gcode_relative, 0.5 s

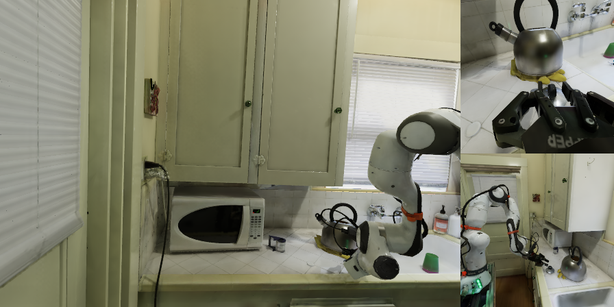R 501 -112 75, 74 -59 -32, -65 -75 -12, 44. Camera -164 802 540, 92 -39 -5, -39 -92 6

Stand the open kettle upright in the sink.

G91 G1 X40.6 Y-28.5 Z75.6 A29.6 B-21.4 C-16.6 S44.1
